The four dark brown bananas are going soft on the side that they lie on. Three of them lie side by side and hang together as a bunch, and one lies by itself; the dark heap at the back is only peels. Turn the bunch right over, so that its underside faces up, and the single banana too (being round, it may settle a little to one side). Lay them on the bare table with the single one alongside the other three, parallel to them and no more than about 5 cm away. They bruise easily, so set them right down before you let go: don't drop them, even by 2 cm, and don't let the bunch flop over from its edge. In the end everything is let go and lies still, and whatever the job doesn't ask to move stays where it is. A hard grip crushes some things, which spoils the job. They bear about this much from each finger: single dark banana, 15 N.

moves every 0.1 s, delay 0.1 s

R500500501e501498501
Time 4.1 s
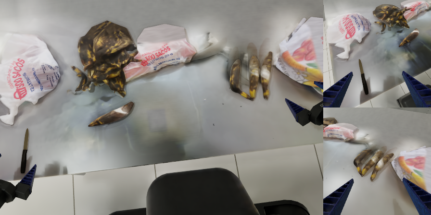C576 R600697312459558570587501550104e629664200 L401698264522560576596501471103e413655152

R501502502497502500500e503493505
R503504504493503500500e505486510
R504505506491504500500e507479516
R505507508489506500500e507474520
R504508510488508499500e507469525
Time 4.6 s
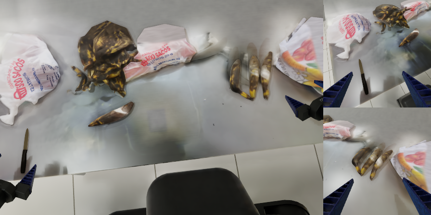C576 R601698314462565566589506545104e631658206 L401698264522560576596501471103e413655152

R503510513487509498500e505466531
R501510515486510498500e502464536
R500511516486512498500e499464541
R498513517486512497500e494466544
R494514518487512496500e490468547
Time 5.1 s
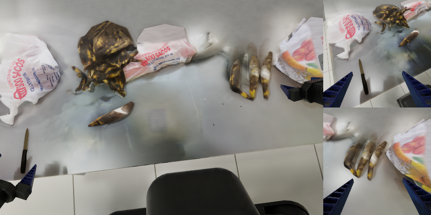C576 R600703322476581554596513524104e631641223 L401698264522560576596501471103e413655152

R491516518488513496500e486472548
R488517518490512495500e482476548
R485518517491512495500e479482547
R483518515492511495500e476485545
R483518515494510495500e475488541
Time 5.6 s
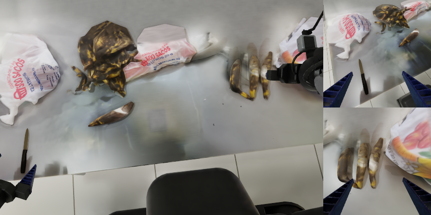C576 R594712331494591541600508499104e623628247 L401698264522560576596501471103e413655152

R483518512495509496500e476493536
R484518508496507497500e478497530
R486515507497506497500e482499524
R490512504498504498500e486500518
R494507502499502499500e491500510
